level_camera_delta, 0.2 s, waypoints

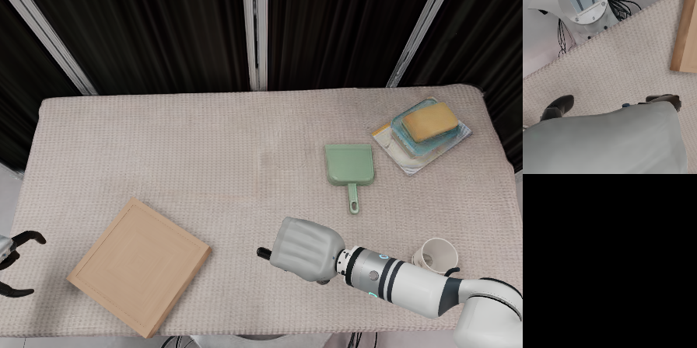R 50 679 114, -9 99 -7, -89 -4 46, 93, tips 7 70 140, 3 153 146, -7 86 89, -22 89 75, -39 89 66. L -444 736 119, 40 92 0, 1 -1 100, 83, tips -31 75 136, -26 147 146, -5 80 81, 14 85 86, 29 89 67. Camera 871, -1 92 39, 100 1 0

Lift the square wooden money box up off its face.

R388528447504470491491t500503499i499497500 L490515499487508503491t500503498i501497500
